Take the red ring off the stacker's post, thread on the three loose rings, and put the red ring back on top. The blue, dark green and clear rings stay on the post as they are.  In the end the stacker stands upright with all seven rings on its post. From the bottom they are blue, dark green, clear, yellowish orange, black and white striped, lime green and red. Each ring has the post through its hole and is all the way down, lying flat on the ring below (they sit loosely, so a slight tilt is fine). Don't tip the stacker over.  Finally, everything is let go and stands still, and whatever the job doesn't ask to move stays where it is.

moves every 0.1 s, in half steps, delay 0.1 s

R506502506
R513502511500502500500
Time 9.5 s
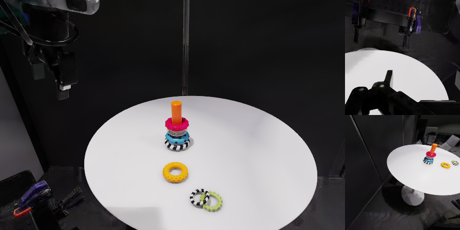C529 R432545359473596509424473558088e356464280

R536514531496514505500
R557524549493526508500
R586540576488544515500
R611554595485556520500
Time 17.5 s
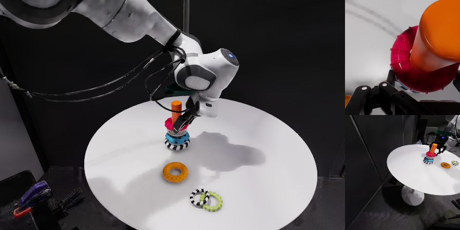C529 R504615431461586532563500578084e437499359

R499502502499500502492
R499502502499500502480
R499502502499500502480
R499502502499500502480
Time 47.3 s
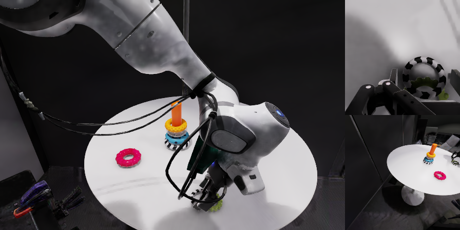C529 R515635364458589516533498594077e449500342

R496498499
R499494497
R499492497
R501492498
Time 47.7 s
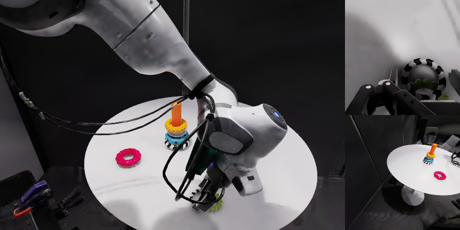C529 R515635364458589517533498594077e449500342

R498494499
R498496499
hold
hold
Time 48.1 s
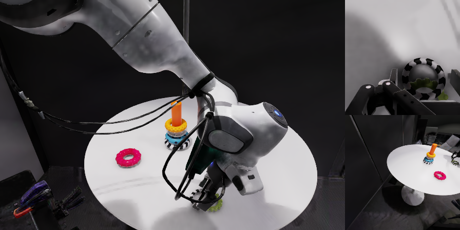C529 R515635363459590517533497594077e448499342

hold
hold
R500500500498500499486
R500500500498500499486
R500500500498500499462
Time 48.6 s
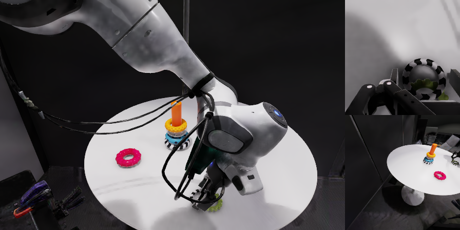C529 R514635363459589517533498594071e448499343

R500500500498500499473
R500500500498502499475
R501500498498502499479
R501502498498502499479
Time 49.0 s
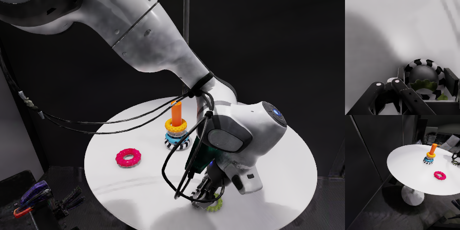C529 R514635364459590517533498594059e448499343

R500500500500502500479
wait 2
R500490500
R502480501
R501448504
R498420506
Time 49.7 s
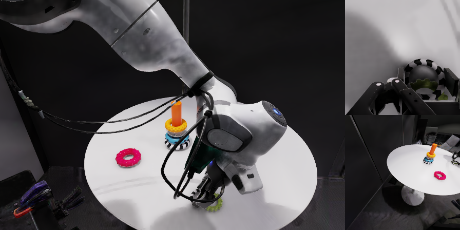C529 R515633364460590517533497594059e447497342

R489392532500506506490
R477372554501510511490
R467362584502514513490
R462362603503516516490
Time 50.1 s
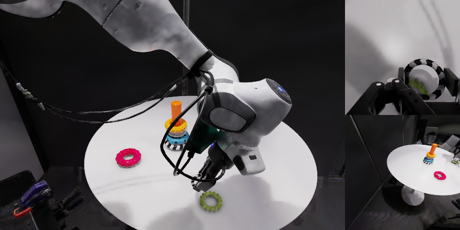C529 R515617371459589521538496593059e443490342

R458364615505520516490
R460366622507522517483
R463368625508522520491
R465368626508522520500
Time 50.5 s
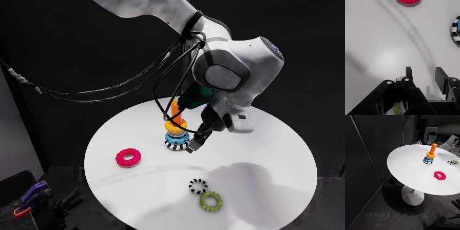C529 R509597388456586527547496588039e436483343

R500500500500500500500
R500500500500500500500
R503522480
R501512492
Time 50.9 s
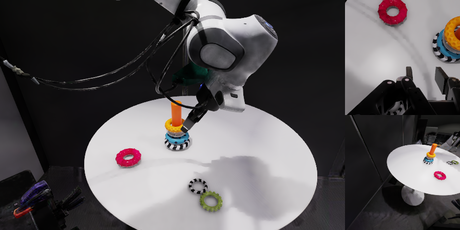C529 R507591394456585530550496586038e433480343

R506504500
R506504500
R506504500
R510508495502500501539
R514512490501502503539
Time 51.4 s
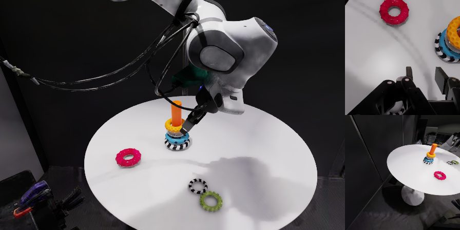C529 R507592393456585530551496586040e434480342

R525538470504508506536
R535562455507516511527
R548594434512526515518
R561620421513532517509
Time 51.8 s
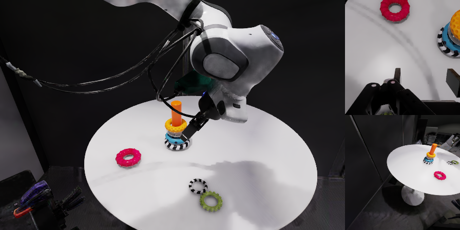C529 R509597387455583534557498582077e438484340

R566626419515534518500
R568624426513532517500
R559604444512526515500
R552584461513522513500
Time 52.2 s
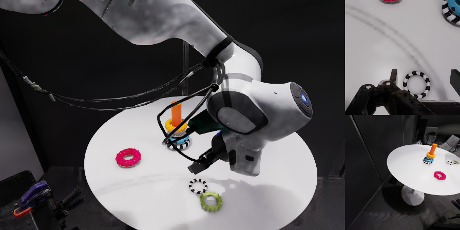C529 R517615372455577546571500570077e447493336

R540554482511514510500
R529534495510508508500
R521514507509504505500
R514504513507500504500
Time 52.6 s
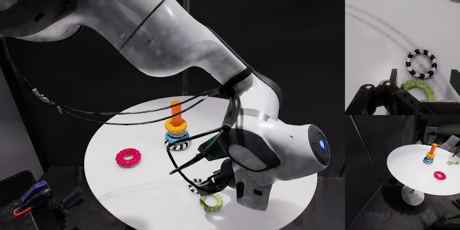C529 R521623368457575550576500565077e452501333

R508498513507500504500
R506496513505500504500
R505498510505500504500
R503498510505500504500
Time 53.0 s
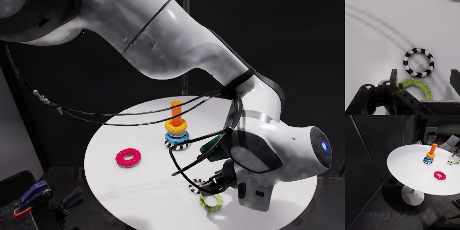C529 R522623369457574551576500565077e453502333

R504500508505500504500
R503502503
R504502501
hold
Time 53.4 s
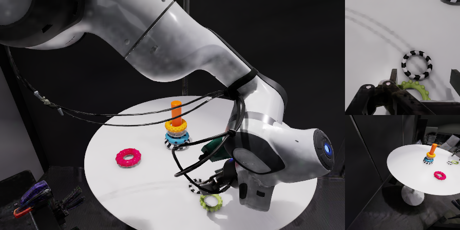C529 R522623369455573552576499565077e454503332

hold
hold
hold
hold
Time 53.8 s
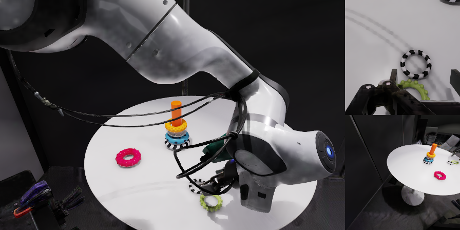C529 R522623370455572553576499565077e454504332

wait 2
R492504506
R485510512
R475522523
R466532531
R466540531
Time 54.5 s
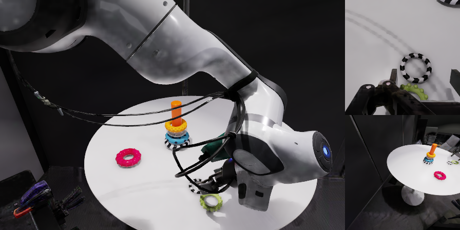C529 R521624372454571553576499566077e454504333

R471544528
R478544520495502496500
R483544513496502494500
R489542507498502495500
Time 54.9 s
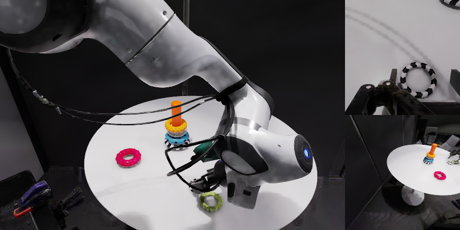C529 R516629377454571553576501565077e454505335

R493540502
R496532499
R499526497498500493500
R501518498498498493500
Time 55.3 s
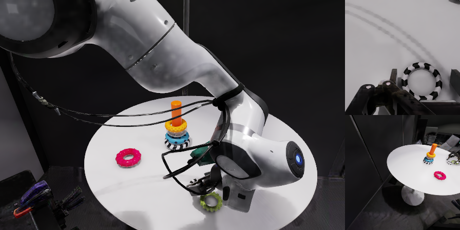C529 R515633377454571553576501565077e454507336

R503514499498498493500
R503512499498498493500
R503512497498498493500
R503512497498498493500
R503512497498498493500
